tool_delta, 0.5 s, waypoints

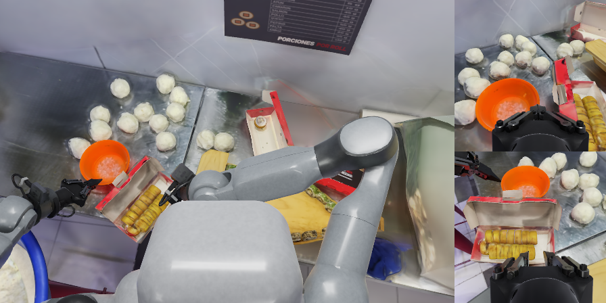R -176 1093 394, -44 84 30, 56 -1 83, 28. L -391 1107 431, 46 64 61, 80 0 -60, 0. Camera 1253, -1 90 43, 100 1 0

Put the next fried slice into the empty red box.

R500503636502500499499 L500500500
